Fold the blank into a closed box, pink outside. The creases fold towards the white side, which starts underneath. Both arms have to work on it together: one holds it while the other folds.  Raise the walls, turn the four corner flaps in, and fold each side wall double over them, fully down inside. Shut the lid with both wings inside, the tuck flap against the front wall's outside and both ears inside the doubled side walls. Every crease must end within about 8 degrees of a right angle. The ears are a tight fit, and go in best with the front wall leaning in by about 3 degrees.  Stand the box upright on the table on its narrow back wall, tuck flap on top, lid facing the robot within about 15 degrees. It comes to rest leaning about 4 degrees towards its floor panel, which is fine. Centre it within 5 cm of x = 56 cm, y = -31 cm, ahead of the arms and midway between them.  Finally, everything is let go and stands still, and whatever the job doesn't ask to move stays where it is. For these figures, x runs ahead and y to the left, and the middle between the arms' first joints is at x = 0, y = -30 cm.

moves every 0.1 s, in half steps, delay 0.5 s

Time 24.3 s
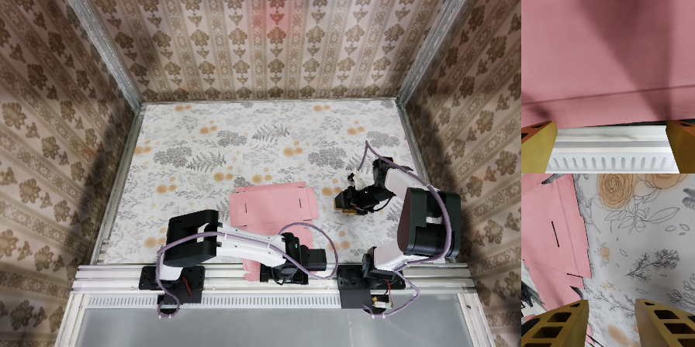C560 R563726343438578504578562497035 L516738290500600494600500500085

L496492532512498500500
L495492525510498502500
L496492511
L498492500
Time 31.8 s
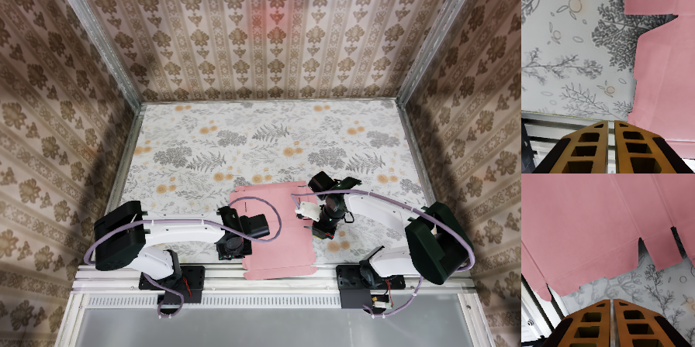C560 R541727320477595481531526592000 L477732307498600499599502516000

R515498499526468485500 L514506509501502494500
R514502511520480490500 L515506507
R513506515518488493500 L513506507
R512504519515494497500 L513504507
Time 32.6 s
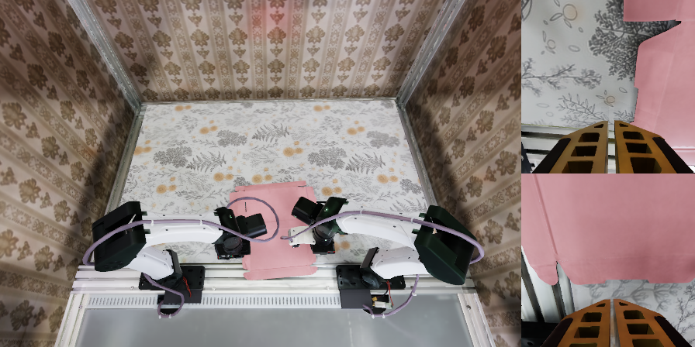C560 R541731311495599489498511599000 L479734308501600500599499513000

R509500518511496496500
R509498518511496496500
R509498516509496496500
R509498516509496496500
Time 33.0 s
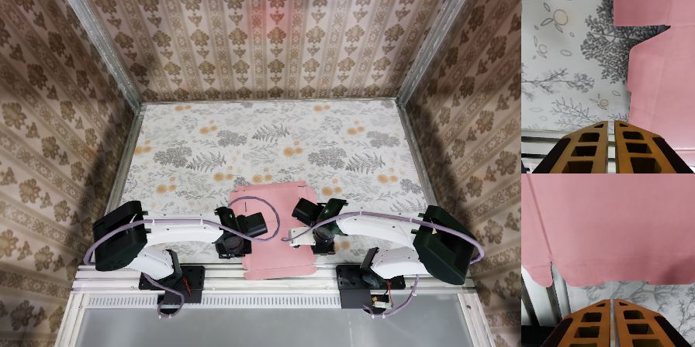C560 R541732311495599490498510599000 L480734308503600501599497513000

R507498514509496496500
R506498509507496497500
R503498505
hold
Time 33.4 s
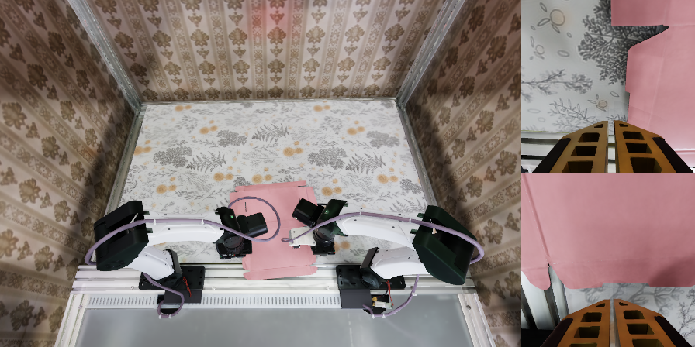C560 R541732311494599490498509600000 L480734308503600501599497513000

hold
hold
hold
R500506502 L505508503
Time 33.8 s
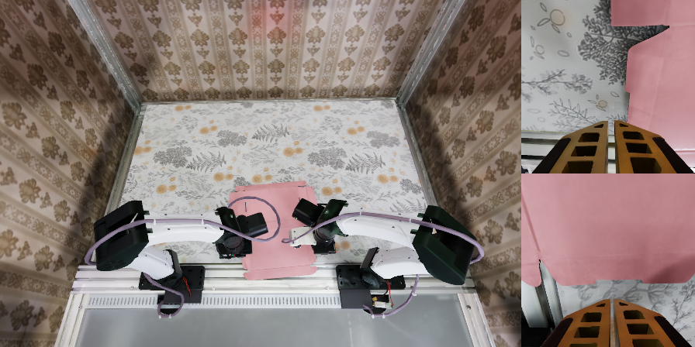C560 R542732313497600494496506600000 L480734308503600501599497513000

R499514506 L511516506
R497516505 L511518506
R497514505 L511514506
R497514504 L509510504
R500514502 L505512503
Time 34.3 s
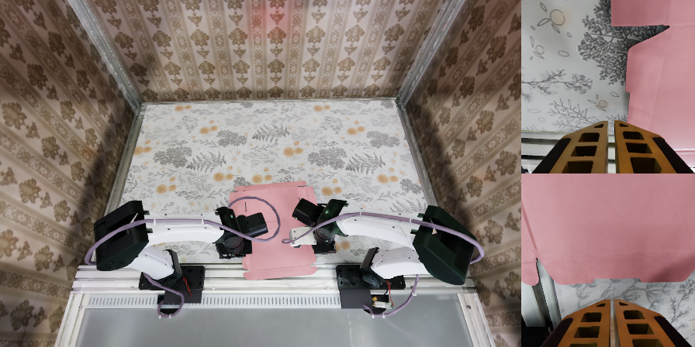C560 R542732313497600494495506600000 L480735308502600500599498513000

R498512502 L502510502
R494510501 L502506502
R492508500 L502502502
R490506500
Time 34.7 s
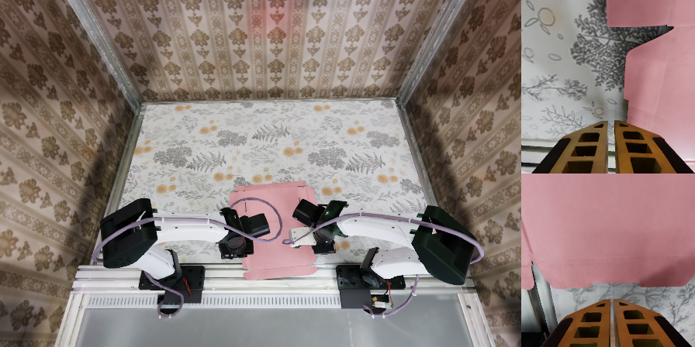C560 R541734313495600495494505600000 L481737309502600500599498513000

R487504502
R484502501
R482502500
R479500502
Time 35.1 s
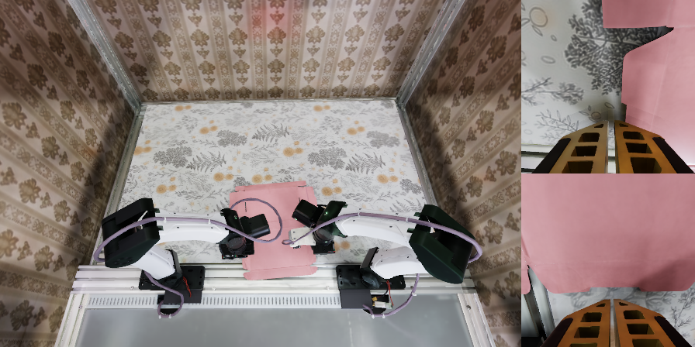C560 R541734313496600495494505600000 L481738309502600500599498513000

R476498505500506502500
R474496505500506502500
R476496507500506502500
R478496508500506502500
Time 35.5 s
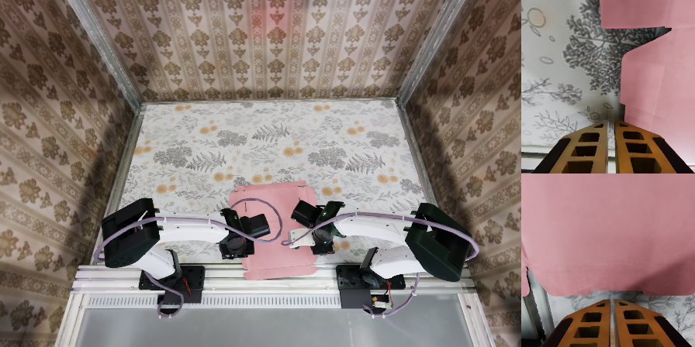C560 R541735313497600494493506600000 L481738309502600500599498513000

R480496508502506502500
R480496506502506502500
R480496506502506502500
R482496507500506502500
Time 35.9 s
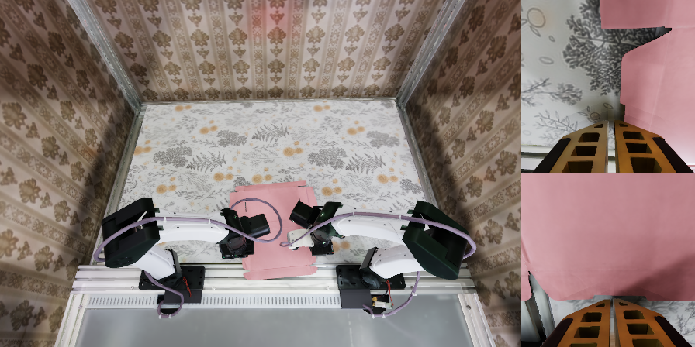C560 R540736313498600494493506600000 L481738309502600500599498513000

R482496507499506504500
R485496505
R487496503
R489496504
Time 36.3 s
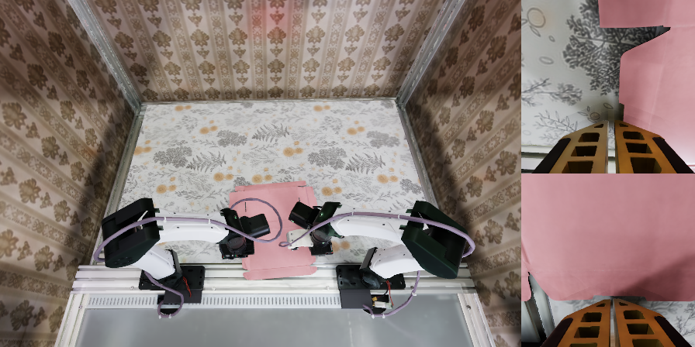C560 R540736313498600494494506600000 L481738309502600500599498513000

R489496504
R489496502
R489496502
R489496502
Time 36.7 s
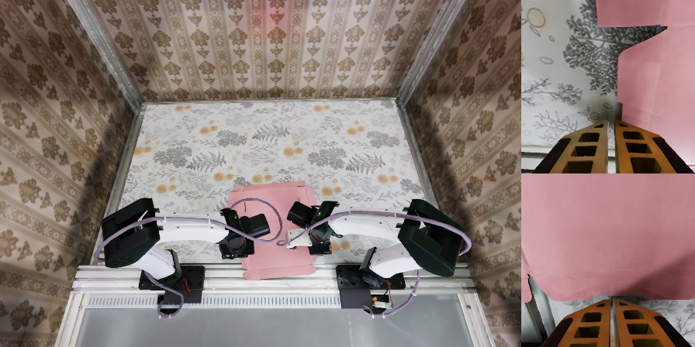C560 R540736313499600493496507600000 L481738309502600500599498513000

R489498502
R491498502
hold
R518506491497498493500
R527508487496498489500
R527508487496498489500
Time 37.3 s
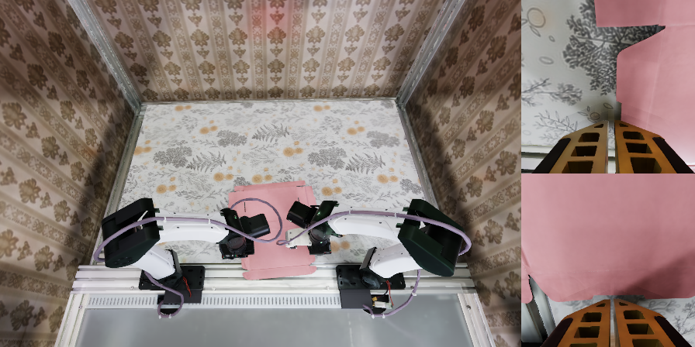C560 R538735313498600494496506600000 L481738309502600500599498513000

R525500489496498489500
R522492490498498489500
R518484491498498491500
R511474498499500494500
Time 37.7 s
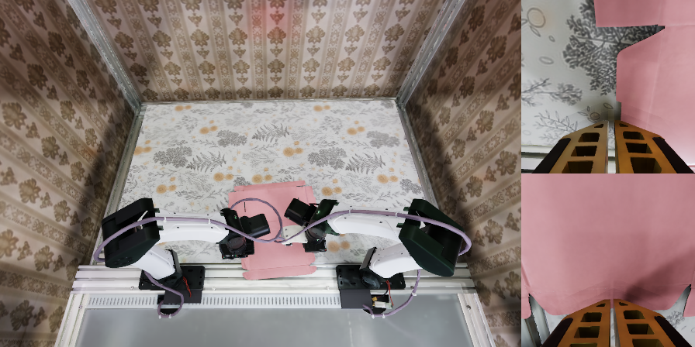C560 R534734315492600496496504600000 L481738309502600500599498513000

R514476503
R520480504
R528488502
R536494501
R535500499
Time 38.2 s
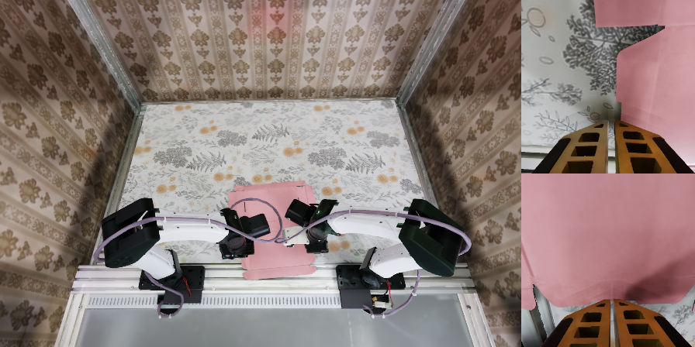C560 R537734313496600493496507600000 L481738309502600500599498513000

R529502496499496494500
R521502496499494494500
R519508496501496496500
R519514496
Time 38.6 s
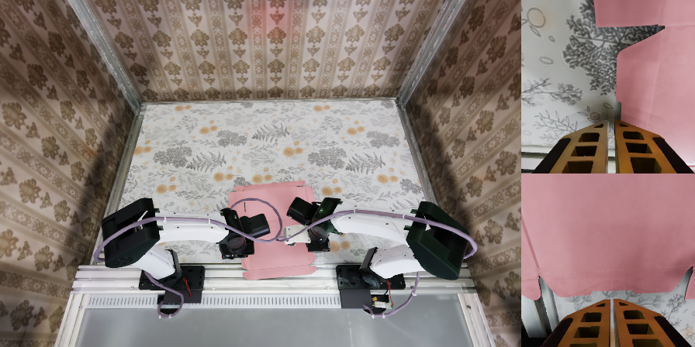C560 R538731314494600495497505600000 L481738309502600500599498513000

R515518497
R505518503
R500512508
R498512510
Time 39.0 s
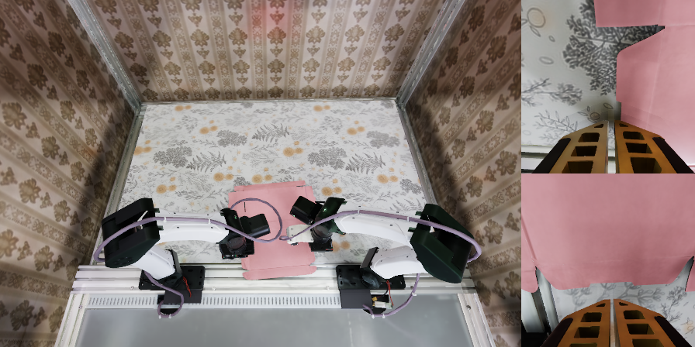C560 R539732314495600494496506600000 L481738309502600500599498513000

R498514510
R498516508
R501518506
R501514506
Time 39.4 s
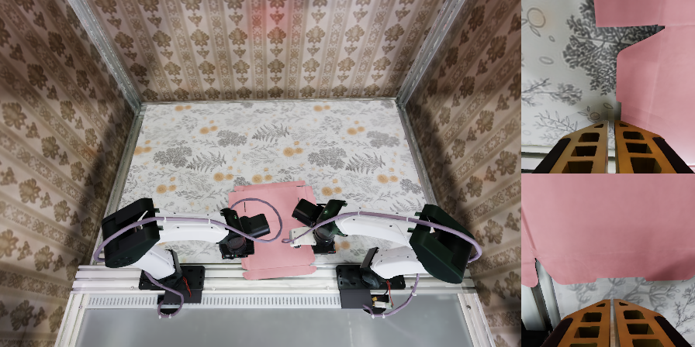C560 R542734313496600493496507600000 L481738309502600500599498513000

R501512506
R498508508
R500508508
R501508506
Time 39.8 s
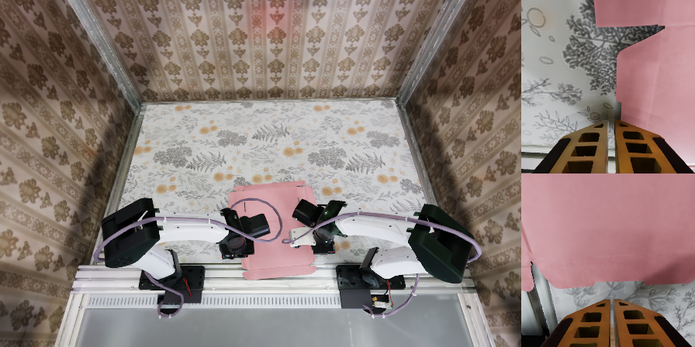C560 R541735313496600493496507600000 L481738309502600500599498513000

R501508506
R501508506
R501504504
R501504504
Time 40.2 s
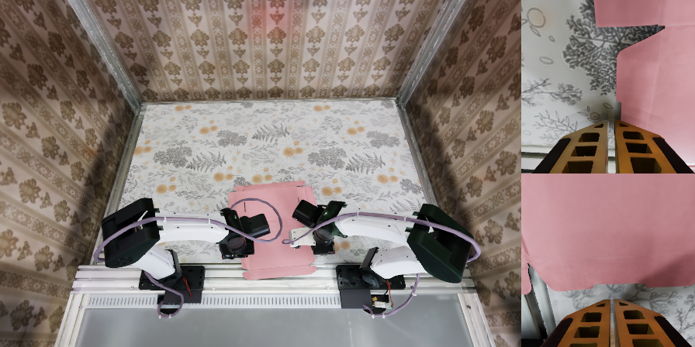C560 R541735313495600493496506600000 L481738309502600500599498513000

R504504503
R504504503
R504504501
R504504501
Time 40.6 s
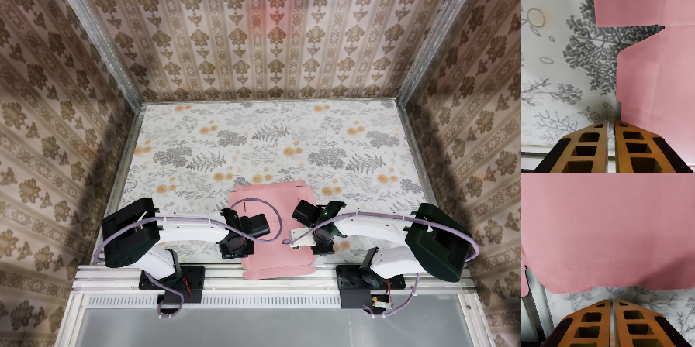C560 R541736313495600493495506600000 L481738309502600500599498513000

R504504501
R504504501
R504504501
R504504501
R504504501
R502500500
R500498500
R496498501
R492498500
R487498502
R484498501
R482498500
R480498500
R475498501
R473498501
R473498501
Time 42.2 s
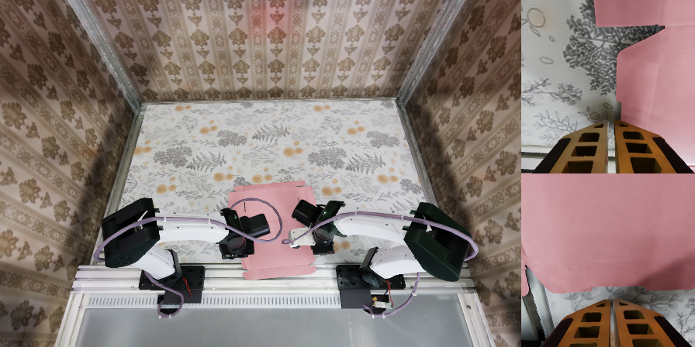C560 R541736313497600493495507600000 L481738309502600500599498513000

R473498501501504506500
R473498501501504506500
R473498501500502508500
R473498501500502508500
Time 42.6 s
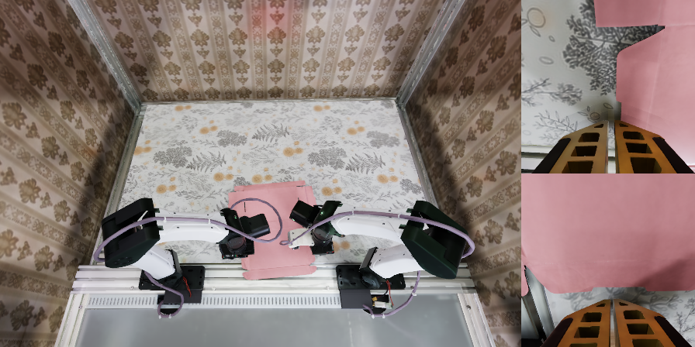C560 R541736313500600493494507600000 L481738309502600500599498513000

R473498503500502508500
R473498501500502508500
R473498501500502508500
R473498501500502508500
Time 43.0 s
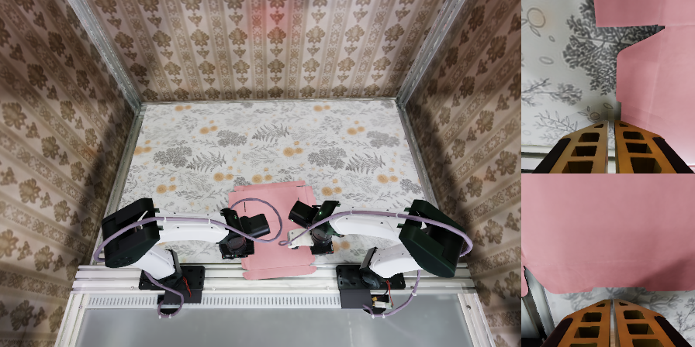C560 R541736313501600493495507600000 L481738309502600500599498513000

R473498501500502508500
R473498501500502508500
R473498501500502508500
R473498501500502508500
R482500500500502508500 L502502500500500498514
R488502500500502508500 L504502499500500498507
R492504498500502508500 L506502499
R492504498500502508500 L512502500
R492504498500502508500 L511502498
R490504498500502508500 L515502499
R492504498500502508500 L516502499503500496507
R490504498500502508500 L518502502503500496507
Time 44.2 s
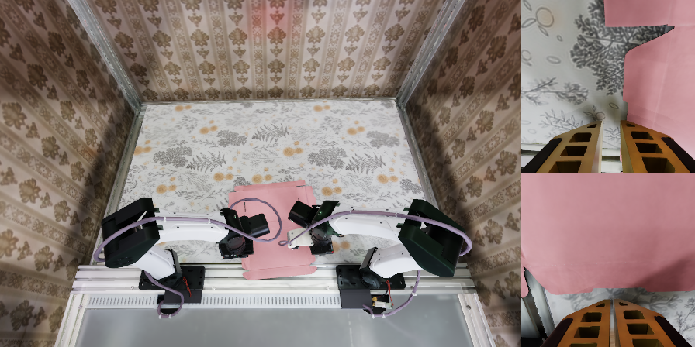C560 R541736313501600493495507600000 L481738309502600500599498513005

R490504498501502506500 L522502502503500496509
R492504498501502506500 L528502504503500495506
R492504498501502506500 L532502502501500494507
R492504498501502506500 L536502503502500492500
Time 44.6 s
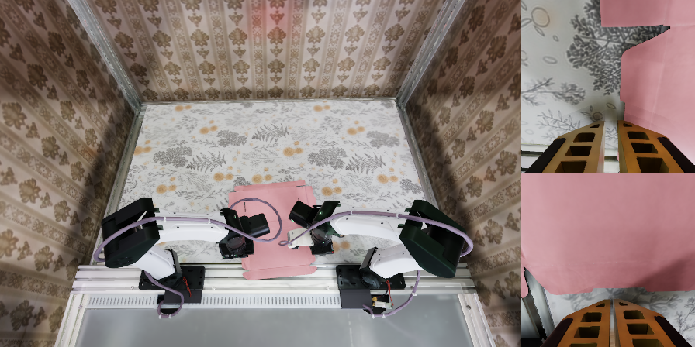C560 R541736313500600494495506600000 L481738309501600500599499513007

R490504498501502506500 L538502504502500490500
R490504498501502506500 L538502504502500488500
R492504498501502506500 L538502504502500488500
R492504498501502506500 L538502504502500488500
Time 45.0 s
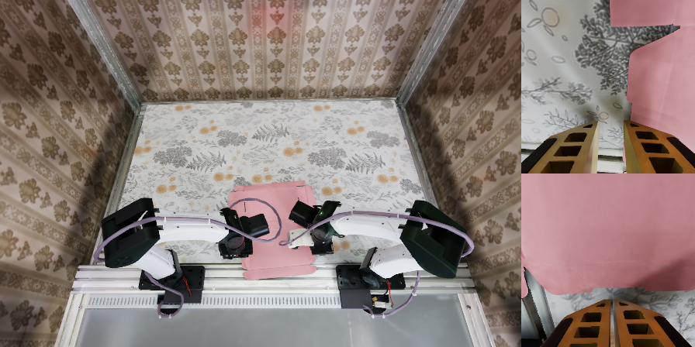C560 R541736313500600494495506600000 L479738309499600500599501513017

R490504498501502506500 L538502504504500489500
R492504498501502506500 L538502504502500488500
R492504498501502506500 L538502504502500488500
R492504498501502506500 L538502504502500488500
R490504498501502506500 L538502504502500488500
R492504498501502506500 L538502504502500488500
R490504498501502506500 L538502504502500488500
R490504498501502506500 L538502504502500488500
R492504498501502506500 L538502504502500488500
R492504498501502506500 L538502504502500488500
R492504498501502506500 L538502504502500488500
R492504498501502506500 L538502504502500488500
R492504498501502506500 L538502504502500488500
R490504498501502506500 L528502504503500486500
R492504498499502506500 L520504502503500484500
R492504498501502506500 L512504500504500482500
R492504498501502506500 L508504500504500482500
R490504498501500506500 L503504496503502486500
R492504498501502506500 L503504496500500490500
R492504498501502506500 L503506496499500494500
